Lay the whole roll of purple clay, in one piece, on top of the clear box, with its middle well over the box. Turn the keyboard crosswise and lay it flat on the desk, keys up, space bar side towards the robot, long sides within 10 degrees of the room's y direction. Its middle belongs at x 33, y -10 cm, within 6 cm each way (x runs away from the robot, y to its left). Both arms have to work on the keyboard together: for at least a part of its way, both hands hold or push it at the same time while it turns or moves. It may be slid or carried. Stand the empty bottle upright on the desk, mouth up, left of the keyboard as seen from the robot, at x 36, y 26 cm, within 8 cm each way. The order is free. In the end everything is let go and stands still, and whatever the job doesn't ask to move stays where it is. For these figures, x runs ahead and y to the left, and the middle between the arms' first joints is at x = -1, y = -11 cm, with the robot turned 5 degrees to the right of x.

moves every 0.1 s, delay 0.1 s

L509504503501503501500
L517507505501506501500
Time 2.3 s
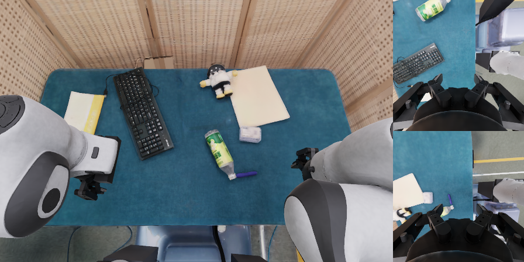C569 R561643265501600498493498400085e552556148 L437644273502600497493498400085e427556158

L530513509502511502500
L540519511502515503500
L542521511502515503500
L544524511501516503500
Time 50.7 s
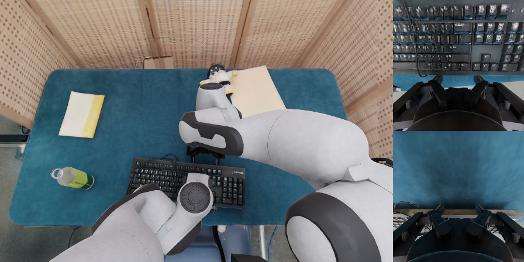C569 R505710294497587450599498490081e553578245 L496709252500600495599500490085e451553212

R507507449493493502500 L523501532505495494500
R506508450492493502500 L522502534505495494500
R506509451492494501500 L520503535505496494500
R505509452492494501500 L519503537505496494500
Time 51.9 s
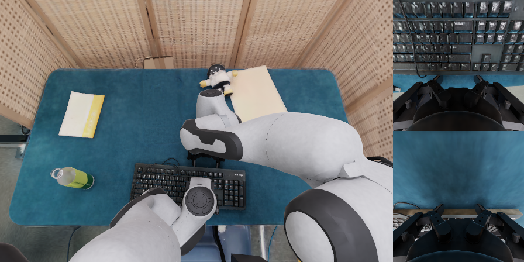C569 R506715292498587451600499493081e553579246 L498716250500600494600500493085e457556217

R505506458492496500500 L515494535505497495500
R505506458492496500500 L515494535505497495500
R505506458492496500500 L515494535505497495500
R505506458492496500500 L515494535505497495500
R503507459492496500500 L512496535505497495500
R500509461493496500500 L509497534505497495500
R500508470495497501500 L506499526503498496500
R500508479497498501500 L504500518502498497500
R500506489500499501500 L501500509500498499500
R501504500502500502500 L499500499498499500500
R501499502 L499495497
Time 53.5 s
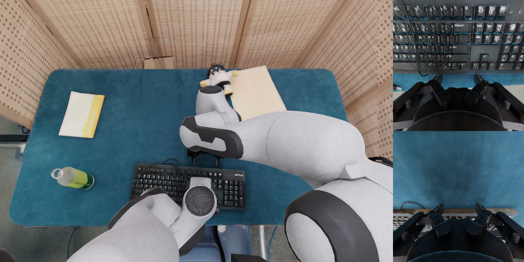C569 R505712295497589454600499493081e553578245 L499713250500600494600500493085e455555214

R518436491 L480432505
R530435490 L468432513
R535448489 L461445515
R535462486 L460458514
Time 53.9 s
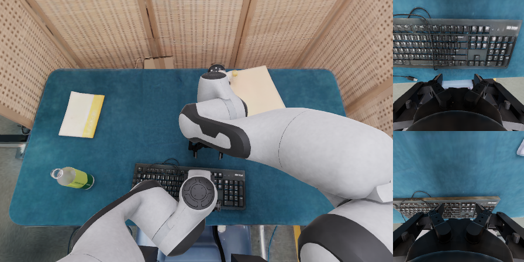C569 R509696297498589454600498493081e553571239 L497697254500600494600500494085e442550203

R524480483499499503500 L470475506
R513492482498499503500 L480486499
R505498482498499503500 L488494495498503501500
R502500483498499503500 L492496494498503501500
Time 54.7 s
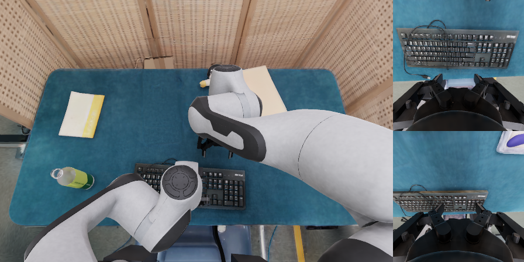C569 R515689295498588453600499493081e555565233 L489690257500600493600500494085e433548195

R503498497 L497497499
R502500500
R500502502
R499503503 L502501499
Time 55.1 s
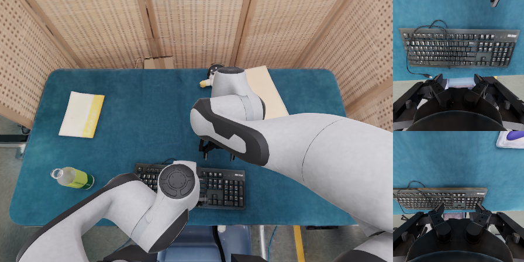C569 R516688292497588453600500494081e555564231 L487688256500600493600500494085e431548194

R498503503 L502501499
R499502503 L502501500
R499502502
R499502502
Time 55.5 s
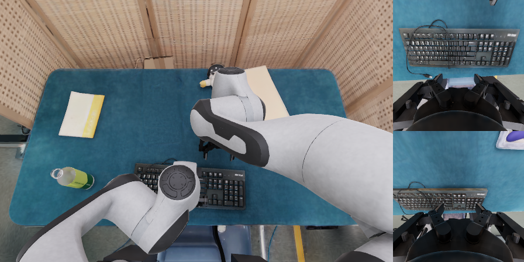C569 R516688293497589454600500494081e555564230 L488688256500600493600500493085e431548193

R499502501
R499502501
R499502501
R499502501
R499502501
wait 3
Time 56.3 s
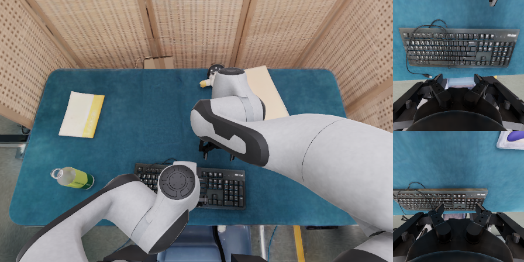C569 R516689293497588453600501494081e555564231 L488688256500600493600500494085e431548193

R499499502
R499499502
R499499502
hold
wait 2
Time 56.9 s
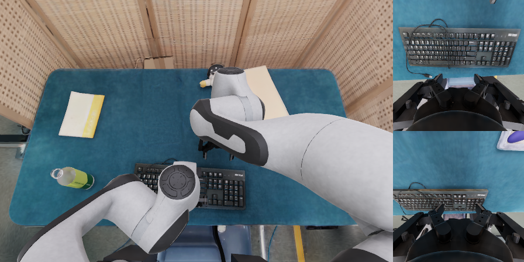C569 R516689293497589454600501494081e555564231 L488689256500600493600500494085e431548194

hold
hold
hold
hold
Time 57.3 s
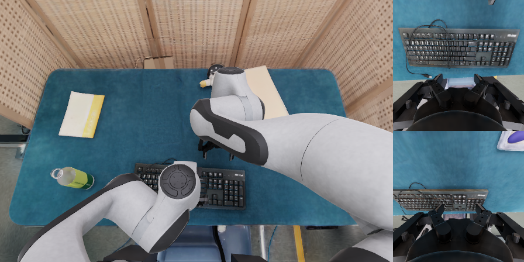C569 R516689293496589454600501494081e555564231 L488689256500600493600500494085e432548194

hold
hold
hold
hold
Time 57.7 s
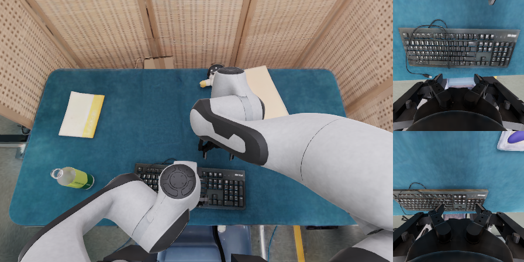C569 R516689293496589454600501494081e555564231 L488689256500600493600500494085e432548194

hold
hold
hold
hold
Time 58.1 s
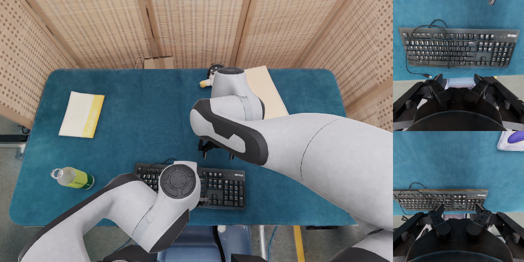C569 R516689293496589454600501494081e555564231 L488689256500600493600500494085e432548194

done
